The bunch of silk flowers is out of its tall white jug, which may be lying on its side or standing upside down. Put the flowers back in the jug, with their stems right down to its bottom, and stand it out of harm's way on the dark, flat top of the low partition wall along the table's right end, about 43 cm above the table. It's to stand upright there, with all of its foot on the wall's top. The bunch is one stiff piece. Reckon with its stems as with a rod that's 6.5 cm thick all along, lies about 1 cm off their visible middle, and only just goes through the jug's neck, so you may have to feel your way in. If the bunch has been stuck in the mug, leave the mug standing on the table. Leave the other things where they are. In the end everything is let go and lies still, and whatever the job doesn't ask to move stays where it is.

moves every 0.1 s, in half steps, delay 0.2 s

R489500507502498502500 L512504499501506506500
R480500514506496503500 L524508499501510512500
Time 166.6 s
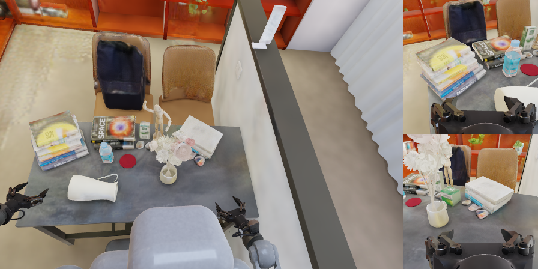C556 R576773339469554579593498537090e610711191 L376779342520559579597500475089e399746205

R458500529511490507500 L552518500501522524500
R441500539515486510500 L572524501504532537500e481464477
R430500546517484512500 L587528499503536541500e476458479
R426500547518482514500 L593530497501538542500
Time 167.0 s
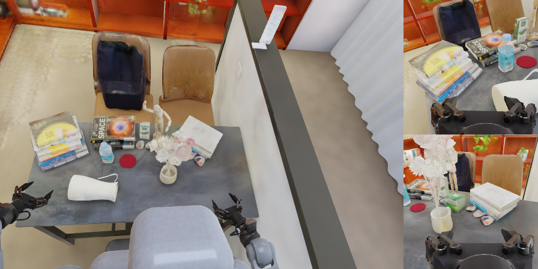C556 R570772343464547580591499542090e612716194 L382782342520560577593514465089e398743203

R426504547519482512500 L595532498501540542500
R426508547519484512500 L595532498503540541500
R425508549519484512500 L595538498503540541500
R428512548519482512500 L595542498501540540500
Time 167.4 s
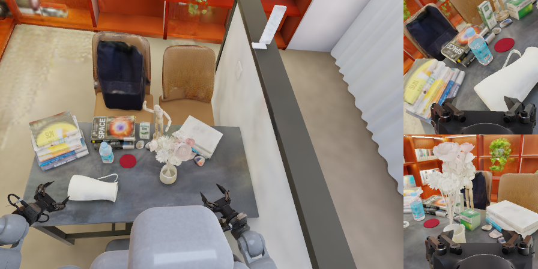C556 R555772352451532581586501552090e617727205 L399788343520565573571542443089e393735202

R428516548519482512500 L595546496501538540500
R429522550517484512500 L595546498503538541500
R432520548517486512500 L593546497501538538500
R434518546517486510500 L587544499502536536500
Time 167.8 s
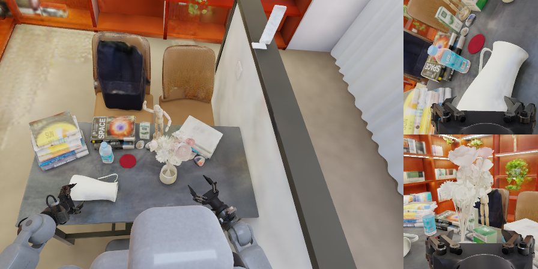C556 R541775361439516577579501562090e617740218 L416796343517570569536561429089e385730208

R445516540513488510500 L571536499502528531500
R458512533511492507500 L559532497501522524500
R471508523507494505500e453546518 L540520499500516514500e516534514
R480506514503496504500e453538504 L527514497499510508500e518530500
